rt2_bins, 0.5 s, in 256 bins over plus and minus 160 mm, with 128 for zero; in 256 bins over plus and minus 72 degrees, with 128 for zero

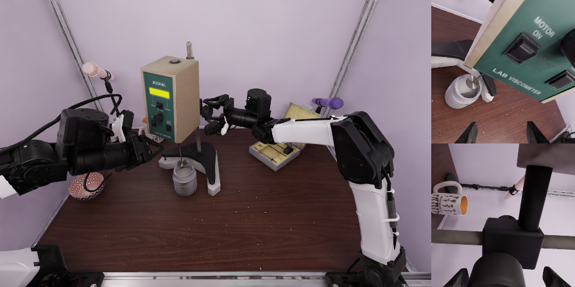R 457 25 282, 43 90 -2, -9 7 99, 71. L 239 162 286, 68 -57 -46, -25 -77 59, 47. Camera -166 -3 641, 77 0 -63, 0 -100 0

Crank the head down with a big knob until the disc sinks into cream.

0 128 128 128 183 215 151 61 128 128 128 128 128 128 131
